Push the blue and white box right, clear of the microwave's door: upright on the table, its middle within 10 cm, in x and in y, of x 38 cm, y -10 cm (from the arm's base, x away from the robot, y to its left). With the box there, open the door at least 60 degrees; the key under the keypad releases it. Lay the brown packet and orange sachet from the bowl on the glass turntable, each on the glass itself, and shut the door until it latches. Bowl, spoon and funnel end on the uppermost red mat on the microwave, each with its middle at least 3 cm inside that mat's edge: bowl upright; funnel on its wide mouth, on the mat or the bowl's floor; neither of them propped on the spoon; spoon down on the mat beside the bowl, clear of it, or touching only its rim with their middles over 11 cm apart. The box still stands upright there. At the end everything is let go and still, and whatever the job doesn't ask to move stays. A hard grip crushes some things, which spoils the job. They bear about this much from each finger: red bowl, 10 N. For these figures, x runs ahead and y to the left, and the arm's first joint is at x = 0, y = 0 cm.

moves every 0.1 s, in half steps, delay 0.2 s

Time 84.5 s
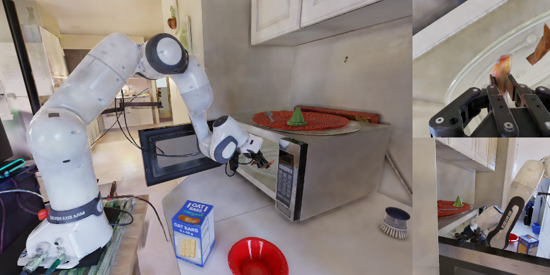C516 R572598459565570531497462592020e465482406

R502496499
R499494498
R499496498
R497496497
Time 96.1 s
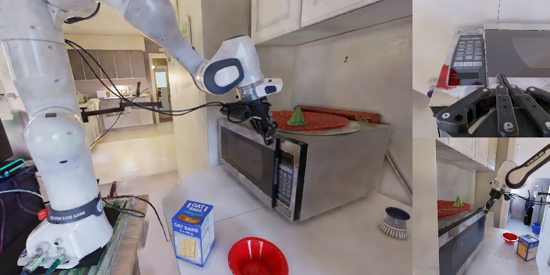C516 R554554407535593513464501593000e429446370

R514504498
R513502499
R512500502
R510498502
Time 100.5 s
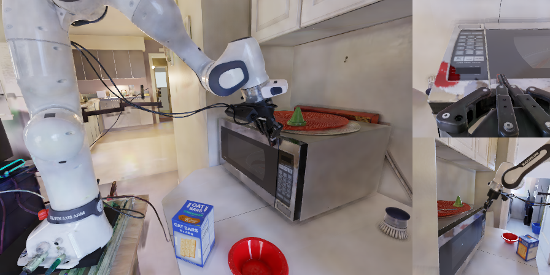C516 R557555406536593512463502593003e431447372

R376584414445540519527
R388594411435546521518
R403596407431548521509
R419600402428550520500
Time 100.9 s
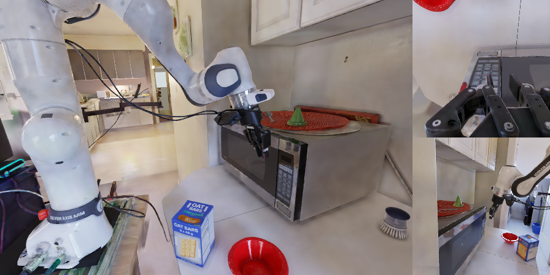C516 R544565396528595484477522595039e430447372

R433602400425550517500
R450606404428544516500
R464610407431540512500
R483610414445530508500
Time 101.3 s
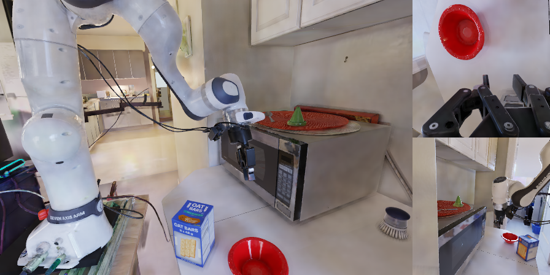C516 R532581385510587451493550586040e440451379

R496606419456522504500
R506586428467514499500
R511564434475508498500
R511528450481504495500
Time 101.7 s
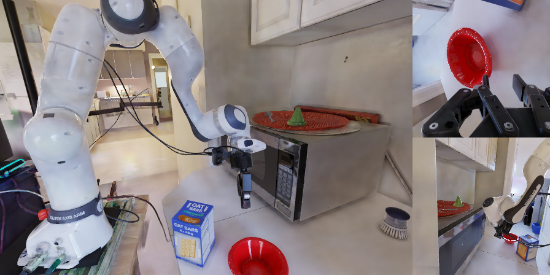C516 R530601377497576435500565576040e454462389

R508502462487502495500
R504484470489500494500
R499476472491500493500
R497474473491500493500
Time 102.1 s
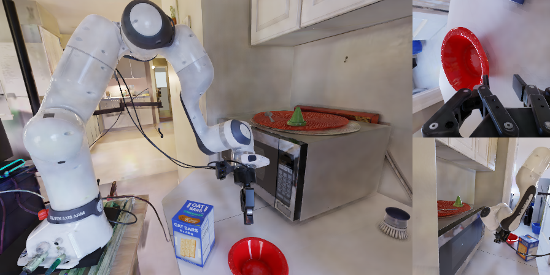C516 R531608374496573432501568574040e460468393

R494476472489500496500
R490478476492500497500
R486480482493500499500
R483484490
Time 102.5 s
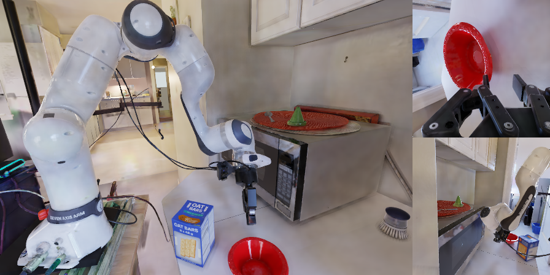C516 R533607372498572431502569572040e460468393

R485486496
R489490500
R496494502
hold
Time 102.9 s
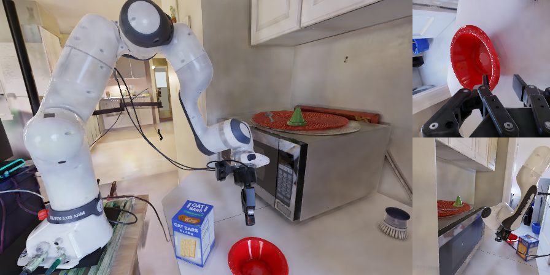C516 R531605371498570429502571570040e459467393

hold
R502504499
R502504499
R503504501
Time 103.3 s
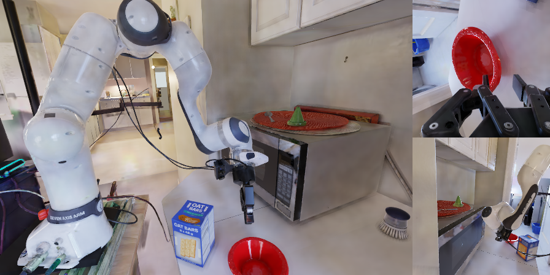C516 R531604370498570429502571570040e459467393

R503504501
R503504501
R503504501
R503504501
R503504501
R501518487
R501534471500496500500
R498548455
R499560446502494499500
R498560449504494498486
R498554455504496498486
R500546465504498498490
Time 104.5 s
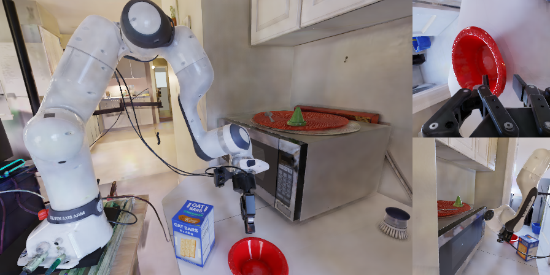C516 R530611363499569428500572569036e461469393

R502538473
R504534479
R505532481
R505524487
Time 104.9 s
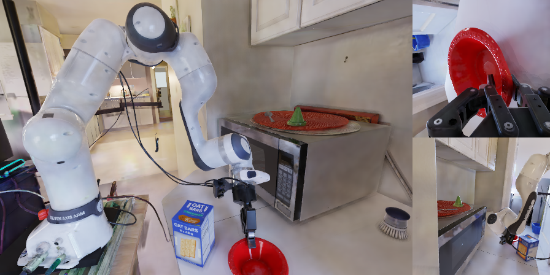C516 R530616358500569428498572569025e464471393

R506518493
R506512498
R506510499
R504508500504500498489
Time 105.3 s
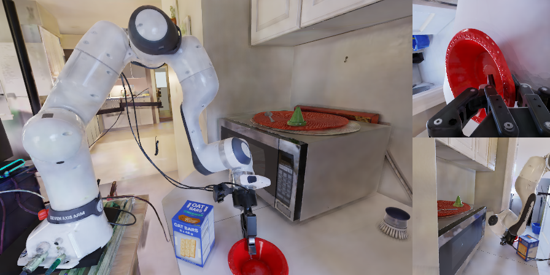C516 R529618356500569428499572569025e465473393

R502506499504500498489
R502504499502500499492
hold
hold
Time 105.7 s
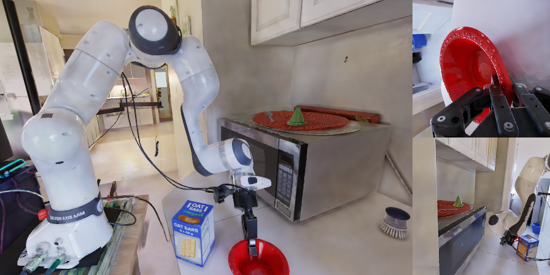C516 R530619356501571429499571571014e466473392

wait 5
R500498504476500500500
R499498507452500499500
R500490511447500499500
R507486517454498498500
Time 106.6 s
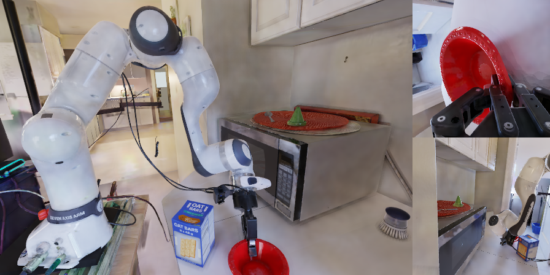C516 R529618355500566425500575566014e466475395

R512478512462498499500
R512466503470500500500
R511448500473502498500
R509434501473504498500
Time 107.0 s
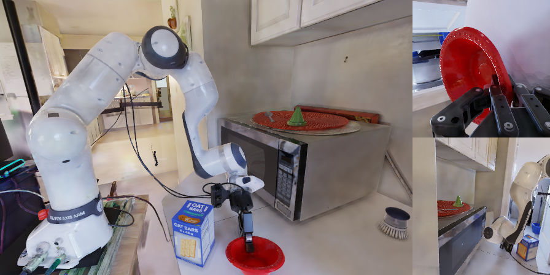C516 R529617358502550413499587550014e466481403

R506414508480502500500
R503402516487502499500
R500398520494502501500
R495396519
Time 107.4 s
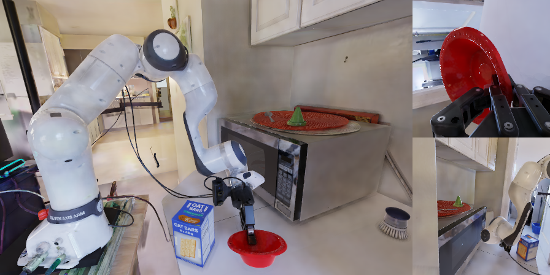C516 R531610359502541409500591541014e465481405

R490420511501502506500
R482446503501502508500
R478468499501504508500
R477478497499504507500
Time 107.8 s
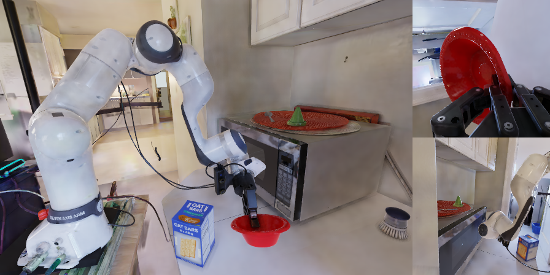C516 R533599362504541409502591541014e462476404

R477482497499504507500
R480482498499504507500
R483482501501502506500
R486486504
